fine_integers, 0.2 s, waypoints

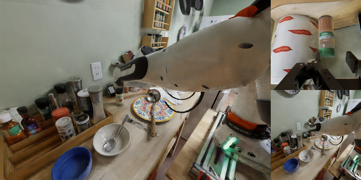R 607 116 133, 70 -29 -66, 38 93 0, 51. Camera 88 565 407, 63 -63 -46, -69 -72 4
60693,11627,13338,4365,22554,-2049,5149

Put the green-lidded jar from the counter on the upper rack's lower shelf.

62736,10878,10461,4224,22388,-1989,4735
